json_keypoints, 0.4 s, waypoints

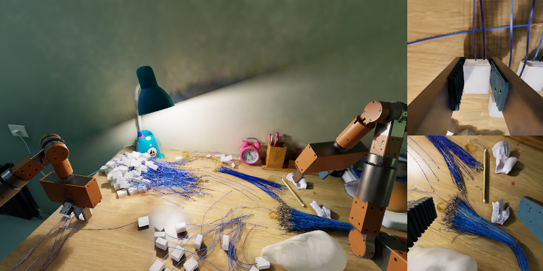R 547 -347 158, 37 7 -93, 18 -98 -1, 88. L 509 410 26, 1 -1 -100, 20 98 0, 24. Base. Camera 51 3 574, 88 0 -47, 0 -100 0
{"right": {"points": [503.1, -356.1, 268.8, 537.6, -294.1, 158.0, 557.4, -400.3, 157.3]}, "left": {"points": [507.5, 410.5, 146.2, 512.9, 431.3, 26.1, 504.3, 388.3, 26.3]}, "base": [0.0, 0.0, 0.000]}

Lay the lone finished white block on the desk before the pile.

{"right": {"points": [503.2, -355.8, 268.9, 537.6, -293.8, 158.1, 557.4, -400.0, 157.4]}, "left": {"points": [506.7, 409.7, 136.0, 511.4, 427.2, 15.9, 503.2, 390.7, 16.1]}, "base": [0.0, 0.1, 0.000]}
